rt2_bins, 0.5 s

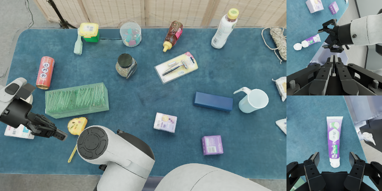R 270 131 117, 0 0 -100, -90 44 0, 62. L 312 276 271, -40 -73 -55, -46 -36 81, 1. Camera 229 13 870, 32 2 -95, -2 -100 -3

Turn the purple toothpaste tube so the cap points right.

0 128 131 115 128 128 128 69 128 129 127 123 134 133 254
